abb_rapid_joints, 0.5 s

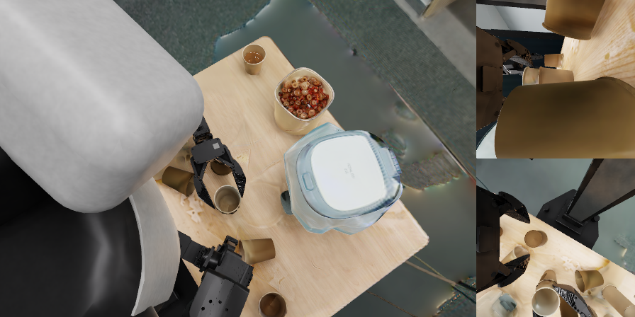R joints 23 -37 43 -124 73 21 75, 99 -117 95, -7 12 -99, 86 50 0, 84. L joints -18 17 -61 -26 -154 60 65, 205 -5 112, -18 -96 -20, 98 -19 1, 70. Camera 130 -164 1041, 16 25 -95, 83 -55 0
T_ROB_R: MoveAbsJ [23.5,-36.8,43.5,-124.5,73.2,21.1,75.4], vmax, fine, tool0;
T_ROB_R: g_MoveTo 84.1;
T_ROB_L: MoveAbsJ [-17.9,17.2,-61.0,-26.2,-153.6,60.4,65.1], vmax, fine, tool0;
T_ROB_L: g_MoveTo 70.1;

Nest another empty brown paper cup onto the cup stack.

T_ROB_R: g_MoveTo 83.9;
T_ROB_L: MoveAbsJ [-16.6,22.4,-60.7,-35.5,-153.8,55.7,63.0], vmax, fine, tool0;
T_ROB_L: g_MoveTo 88.0;
